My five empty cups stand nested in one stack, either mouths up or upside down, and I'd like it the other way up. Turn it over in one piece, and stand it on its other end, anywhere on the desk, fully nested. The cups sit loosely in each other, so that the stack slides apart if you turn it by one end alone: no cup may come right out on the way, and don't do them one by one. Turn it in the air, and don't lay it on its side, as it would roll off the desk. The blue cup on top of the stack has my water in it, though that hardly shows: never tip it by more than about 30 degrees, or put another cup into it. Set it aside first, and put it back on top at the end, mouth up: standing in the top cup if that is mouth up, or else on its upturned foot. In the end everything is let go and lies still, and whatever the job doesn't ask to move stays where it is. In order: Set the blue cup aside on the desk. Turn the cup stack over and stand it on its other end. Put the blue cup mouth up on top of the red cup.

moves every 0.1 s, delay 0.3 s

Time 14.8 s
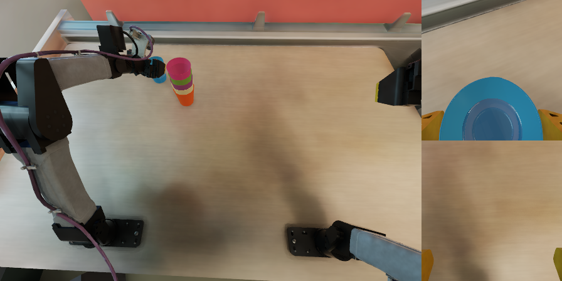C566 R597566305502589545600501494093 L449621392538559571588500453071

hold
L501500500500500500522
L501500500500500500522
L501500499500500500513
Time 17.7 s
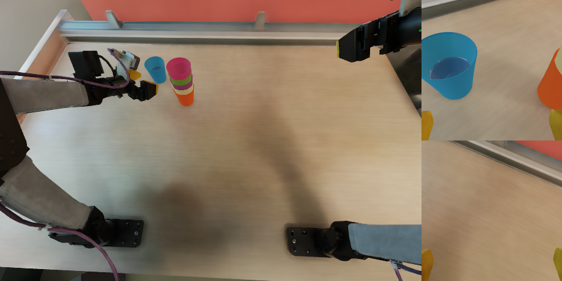C566 R587564348478566572591487539093 L447617367561545565576492435093

R468471542526478494500 L525508477516525488500
R474472531522482496500 L518500483514519491500
R475472527522483496500 L516496484513517492500
R476474523520484496500 L515496485512516493500
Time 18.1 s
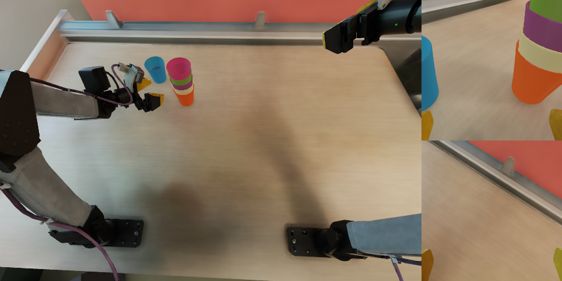C566 R581564360468556577583476551093 L454623361578531555560490421093

R475476523520485496500 L515501484510515493500
R479480518515488497500 L512503486505512494500
R481481515514489498500 L510501487503509495500
R483481514514489498500 L508498490502507496500
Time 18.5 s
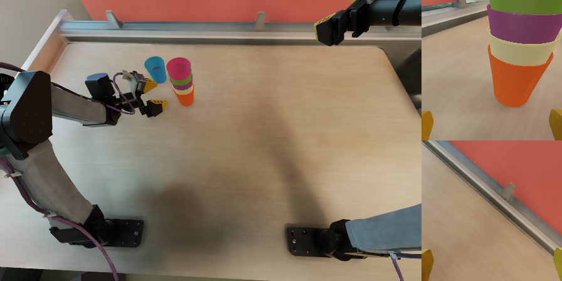C566 R576561368459545580573464558093 L458625357587517545546498411093

R483481514514490498500 L507499491501507497500
R482483513513490498500 L506503491500506497500
R482483512512490498500 L506504491499506498500
R484483509510491499500 L505503492499505498500
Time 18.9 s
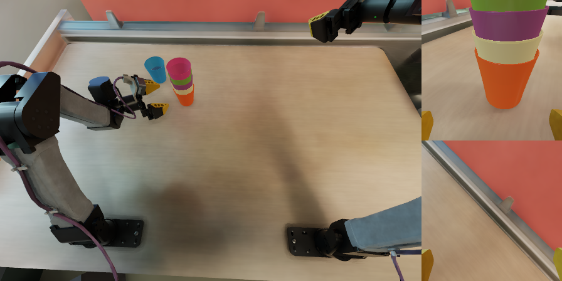C566 R574560370456540580569459559093 L460625356590513542542500409093

R485484509510492499500 L505502493498504498500
R484485509511492499500 L505502494498504499500
R485486508510492499500 L504504494498503499500
R487488507508493499500 L504504494497503499500
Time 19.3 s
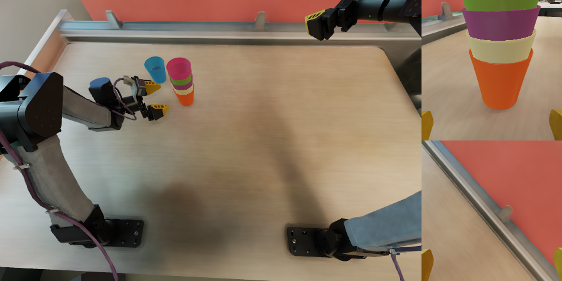C566 R572559373453537580566454560093 L460625355591511540540501408093

R489490505506494500500 L504504495497503499500
R490489505506495500500 L503503496498502499500
R490488504506495500500 L503503497
R490489504505496500500 L502503498
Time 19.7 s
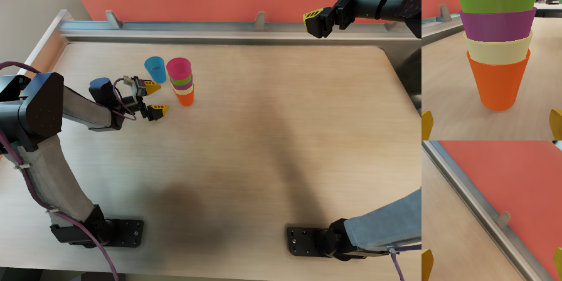C566 R570558374451534580564451560093 L460625355592511538539501408093

R491490503504496500500 L501501499
R494493502503497500500
R498497501
hold
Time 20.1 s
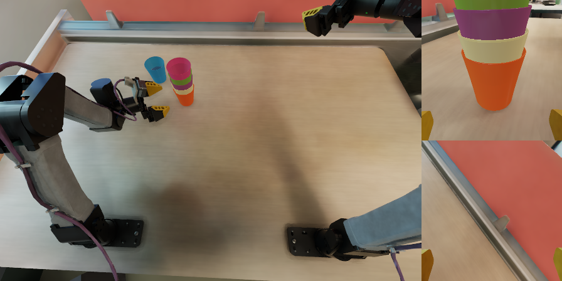C566 R569557375449532580562449560093 L461625354592510537537500407093

hold
R501502500
R501502500
R501502500
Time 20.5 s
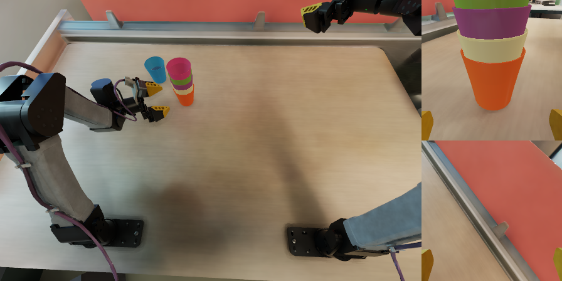C566 R568555375447529579561448560093 L461626354592511537537499407093

R501502500
R501502500
hold
hold
hold
hold
R501502500
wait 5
L504501502500500499500
L508502503501500498500
L518504506502500496500
L526505511504499494500
L530501516505498494500
L527494521507497495500
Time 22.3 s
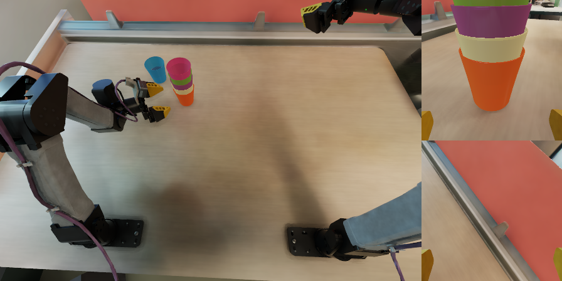C566 R568555375447529579561448560093 L463627353593509535536497407093

L521485524509496497500
L511485521508495498500
L508488519506495499500
L507491518505495499500
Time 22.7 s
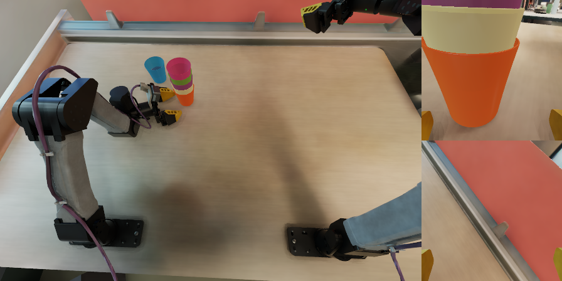C566 R568555375447529579561448560093 L473631353595506532533493406093

L509492518505495499500
L510493517505496499500
L508493516505496500500
L505492516505496500500
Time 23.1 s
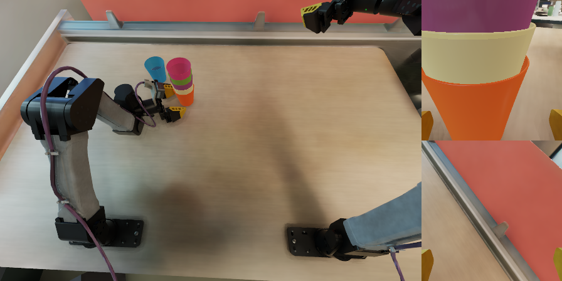C566 R568555375447529579561448560093 L476630356594504533533495406093

L505492515505496500500
L506493516504496500500
L506494515504496500500
L504496514503496500500
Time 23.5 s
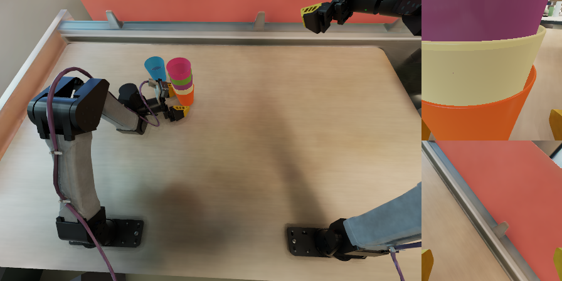C566 R568555375447529579561448560093 L479630357594504533534495406093

L501497512503496500500
L499497512503496500500
L499496512503496500500
L499496512503497500500
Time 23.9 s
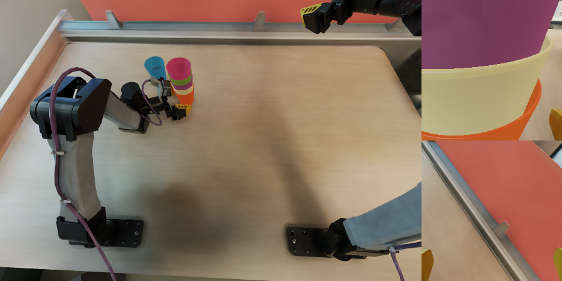C566 R568555375447530579561448560093 L481629358594503534534497406093

L499496510502497500500
L499498506
L500500503
hold
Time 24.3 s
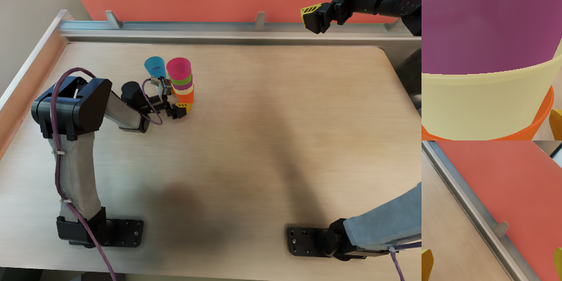C566 R568555375447530579561448560093 L481629360593503535535498407093

hold
hold
hold
hold
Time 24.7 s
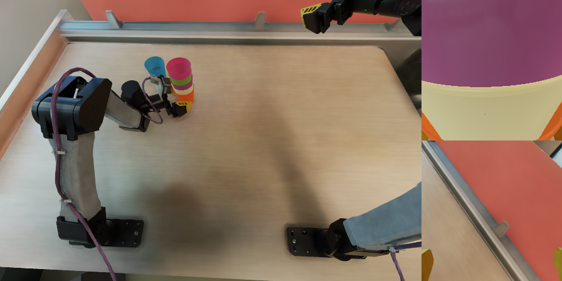C566 R568555375447530579561448560093 L481628361593502537537499407093

L500501499500501500495
L500500499500501500495
L500500499500501500490
L500500499500500500490
L500500499500500500490
L500500499500500500490
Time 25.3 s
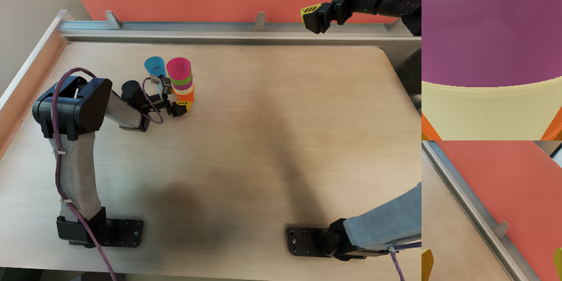C566 R568555375447530579561448560093 L481628361593502537537499407087

L500500499500501500490
L500500499500501500490
L500500499500500500490
L500500500500500500490
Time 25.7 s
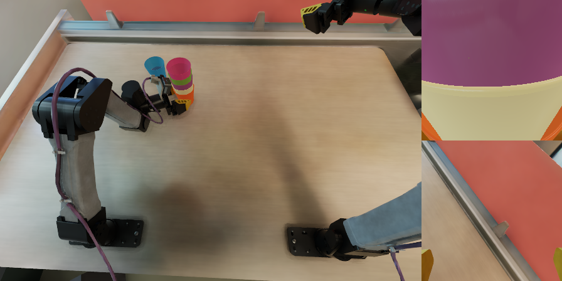C566 R568555375447530579561448560093 L481628361593502537537499407071

L500500500500500500490
L500500499500500500495
L500500500500500500495
R498499502502499500500 L500496500500500500495
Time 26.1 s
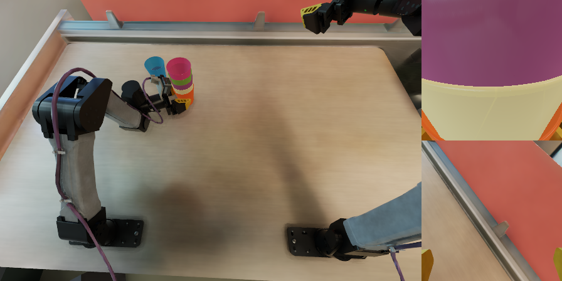C566 R568555375447530579561448560093 L481628361593502537537499407066

R495499504504498499500 L500492499500500500505
R489498509509494497500 L500477499
R482495514514490496500 L500463499498501500500
R477493516518487495500 L502449498495502500500
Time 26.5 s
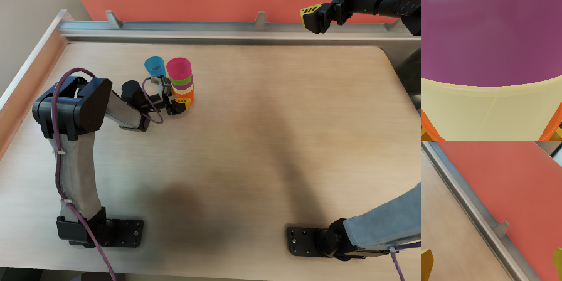C566 R568556375447530579561448560093 L481628361593502537537499407066

R472490514520485495500 L503437497495503499500
R471483510522485495500 L504432495496503499500
R469478509525483495500 L507436492491505499500
R467479509526482494500 L510440490486507499500
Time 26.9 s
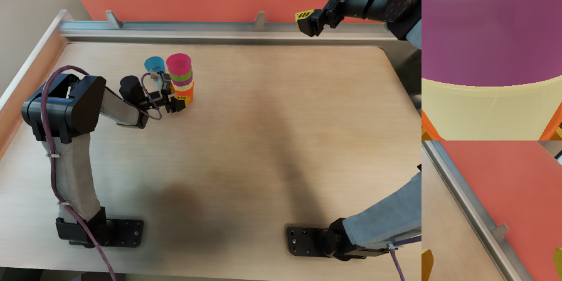C566 R566560379444528578556443560093 L481624362593506537537493407066

R472481506522485496500 L509452491488507499500
R471480505524485495500 L511456491486508498500
R469475503527484495500 L513460489484509498500
R465477502531482494500 L515462487480510497500
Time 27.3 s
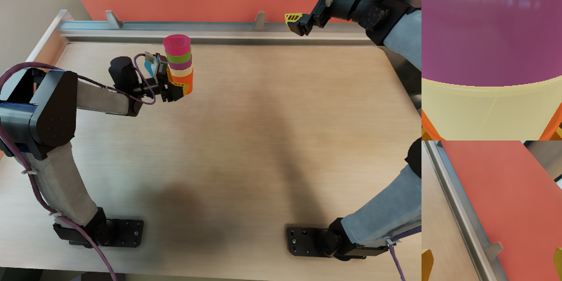C566 R559561383437520575546432557093 L482610361594510534535483408066

R463481502531481493500 L517459485480511497500
R463482499532481493500 L517458483480511497500
R465481497533481493500 L516458482479511497500
R466480493534482493500 L516458480479511496500
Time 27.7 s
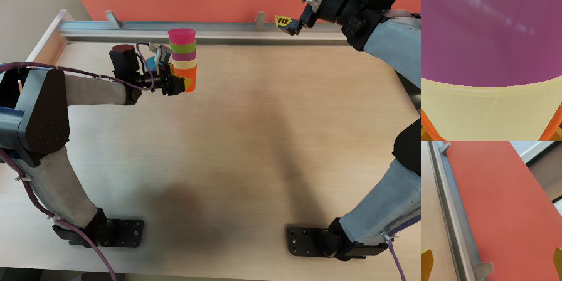C566 R552562386428510568534419548093 L487606360595517525530460413066

R466482491534482493500 L515458479478511496500
R467486489534483493500 L514458478479510496500
R467489488534483494500 L513459479480510496500
R468492486534484494500 L510464481485508495500
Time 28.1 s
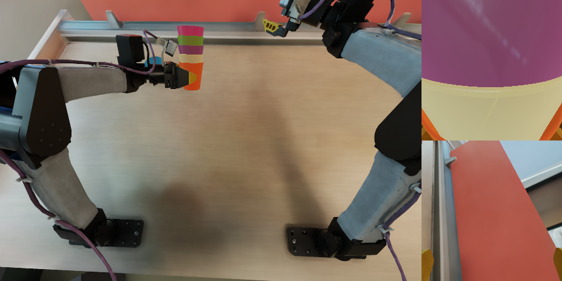C566 R544564387420502560524409534093 L491603358596521515525441423066

R469494484534484494500 L508468483489507495500
R470496482534484494500 L505473486494506495500
R471497481534485494500 L503472489499506495500
R472500480533485494500 L502471492502505495500
